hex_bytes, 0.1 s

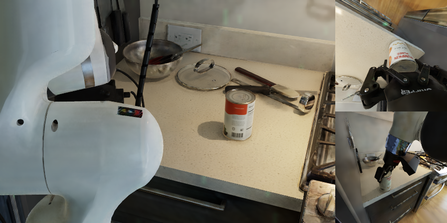R -198 620 976, -5 94 33, -99 -1 -12, 88. Camera 698, 0 53 85, 100 0 0

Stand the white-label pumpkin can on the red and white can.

800800800800800800736
